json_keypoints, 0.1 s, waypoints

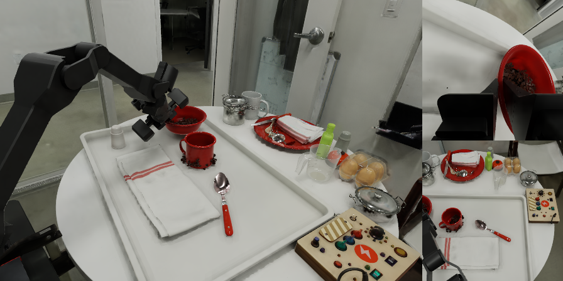R 543 282 72, 50 52 -69, 84 -11 53, 4. Camera 75 -362 461, 64 59 -50, 70 -71 5
{"arm": {"points": [482.6, 220.4, 155.2, 532.9, 283.6, 65.6, 553.1, 281.0, 78.3]}}

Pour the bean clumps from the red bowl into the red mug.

{"arm": {"points": [482.9, 221.4, 154.0, 534.9, 283.8, 65.1, 551.7, 281.9, 75.8]}}
